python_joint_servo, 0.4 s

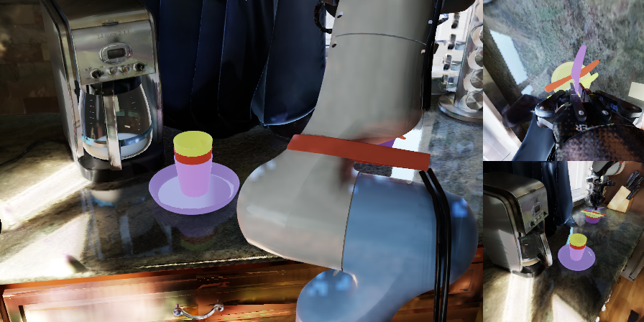R joints -24 30 4 -89 -2 119 -98, 642 -249 109, -2 1 -100, -97 23 2, 17. Camera -485 170 639, 86 -9 -50, -10 -100 0
arm.servo_j([-0.425, 0.531, 0.067, -1.552, -0.037, 2.076, -1.704])
arm.gripper.move(0.017)

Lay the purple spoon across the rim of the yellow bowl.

arm.servo_j([-0.426, 0.544, 0.067, -1.590, -0.040, 2.153, -1.712])
arm.gripper.move(0.000)
